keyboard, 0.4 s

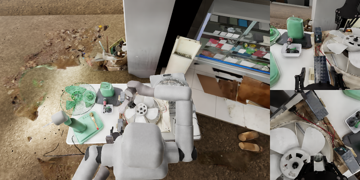R -35 995 360, -6 99 -11, -81 2 59, 23. L -142 1058 195, 7 28 96, 99 -16 -2, 69. Camera 1195, 0 89 46, 100 0 0

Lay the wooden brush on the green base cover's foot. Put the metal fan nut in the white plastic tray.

R> a36 f3 w3 k3 e14 j5 x23 L> d11 f7 s1
